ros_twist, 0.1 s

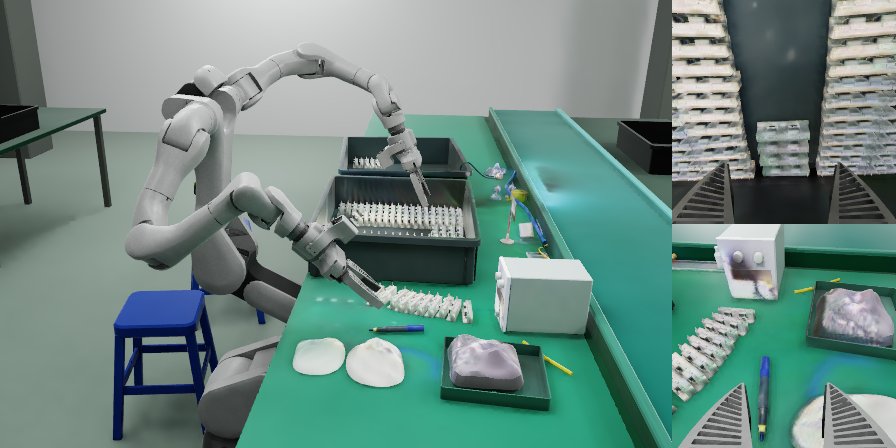R 483 -358 124, 73 11 -68, 13 -99 -2, 75. L 616 312 160, 41 -3 -91, 8 100 1, 100. Camera 534 -1766 818, -10 93 -34, 99 10 0

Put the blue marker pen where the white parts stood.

right_twist: {linear: {x: 0.003, y: 0.048, z: -0.113}, angular: {x: -0.06, y: 0.11, z: 0.03}}
right_gripper: {position: 0.075}
left_twist: {linear: {x: -0.062, y: 0.003, z: 0.088}, angular: {x: 0.00, y: 0.00, z: 0.00}}
left_gripper: {position: 0.101}
